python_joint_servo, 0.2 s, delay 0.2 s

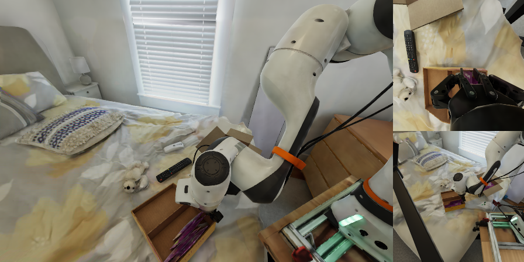R joints 24 39 39 -124 -64 136 4, 265 450 79, 23 -15 -96, -94 -30 -18, 37. Camera 26 615 624, 74 -36 -56, -42 -91 4
arm.servo_j([0.420, 0.687, 0.674, -2.161, -1.124, 2.366, 0.069])
arm.gripper.move(0.037)

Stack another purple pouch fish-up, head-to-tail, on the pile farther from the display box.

arm.servo_j([0.426, 0.711, 0.675, -2.122, -1.112, 2.353, 0.045])
arm.gripper.move(0.021)
